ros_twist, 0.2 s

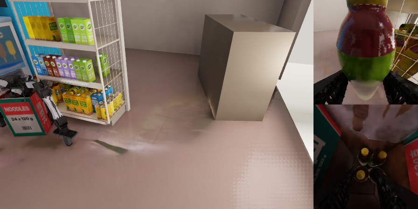R 60 87 197, -28 62 -73, 88 47 5, 49. L 391 231 211, 81 -55 -20, -56 -83 -1, 67. Camera -907 -1571 1074, 80 27 -53, 32 -95 0

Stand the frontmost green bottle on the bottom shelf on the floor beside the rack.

right_twist: {linear: {x: -0.002, y: -0.001, z: 0.001}, angular: {x: 0.00, y: 0.00, z: 0.00}}
right_gripper: {position: 0.049}
left_twist: {linear: {x: 0.046, y: 0.033, z: -0.090}, angular: {x: -0.01, y: 0.00, z: 0.18}}
left_gripper: {position: 0.027}
